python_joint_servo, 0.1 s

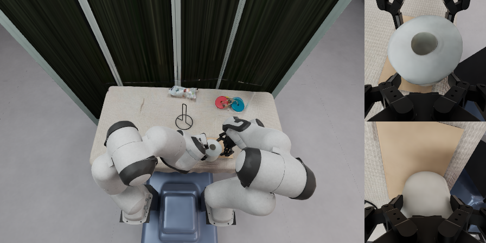R joints 15 -12 -33 -165 30 137 -7, 290 -257 94, -9 49 -87, -98 -18 0, 85. L joints -41 9 -21 -144 -100 174 72, 272 -159 94, 9 -50 -86, -98 -18 0, 85. Camera -107 -29 1200, 47 1 -88, 2 -100 0
right.servo_j([0.254, -0.208, -0.570, -2.886, 0.517, 2.387, -0.128])
right.gripper.move(0.085)
left.servo_j([-0.718, 0.157, -0.362, -2.517, -1.747, 3.030, 1.265])
left.gripper.move(0.085)

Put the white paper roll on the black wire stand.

right.servo_j([0.263, -0.216, -0.563, -2.894, 0.529, 2.377, -0.118])
left.servo_j([-0.720, 0.162, -0.365, -2.500, -1.733, 3.025, 1.254])
